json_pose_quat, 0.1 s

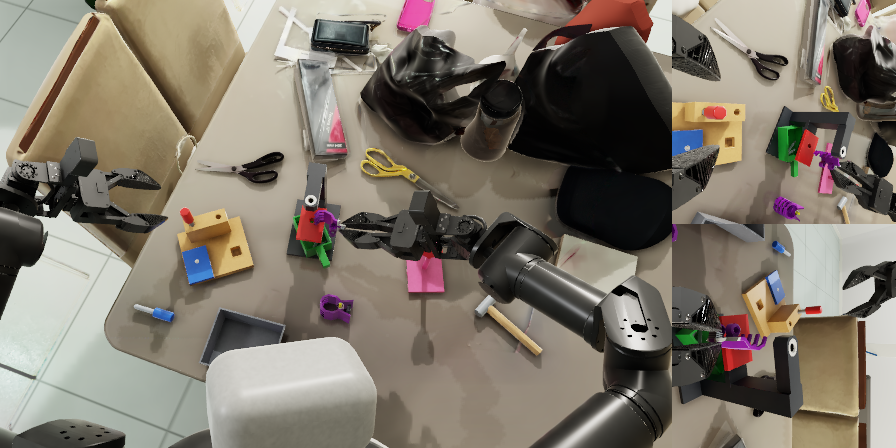R 506 -49 128, 23 88 -42, 97 -25 0, 10. L 505 304 189, 29 -70 -66, -93 -38 0, 65. Camera 32 -48 1164, 42 2 -91, 7 -100 1
{"right": {"position": [0.506, -0.049, 0.128], "rotation": [0.329, -0.666, -0.517, -0.425], "gripper": 0.010}, "left": {"position": [0.505, 0.304, 0.189], "rotation": [0.230, 0.755, -0.508, 0.345], "gripper": 0.065}}

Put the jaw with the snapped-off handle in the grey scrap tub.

{"right": {"position": [0.500, -0.058, 0.133], "rotation": [0.329, -0.665, -0.518, -0.426], "gripper": 0.000}, "left": {"gripper": 0.066}}
